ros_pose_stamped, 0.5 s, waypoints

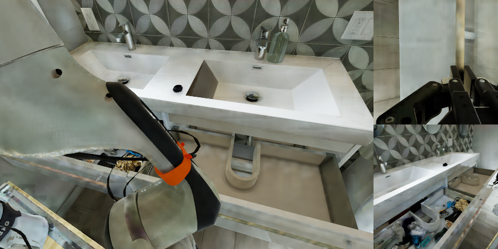R 285 -320 -113, 55 42 -72, 74 15 65, 11. Camera 125 -499 450, 60 37 -71, 48 -88 -6
pose: {position: {x: 0.2852, y: -0.3201, z: -0.1131}, orientation: {x: 0.545, y: 0.750, z: 0.359, w: 0.105}}
gripper: {position: 0.0107}

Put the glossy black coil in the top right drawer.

pose: {position: {x: 0.2588, y: -0.3344, z: -0.0531}, orientation: {x: 0.548, y: 0.751, z: 0.354, w: 0.100}}
gripper: {position: 0.0348}
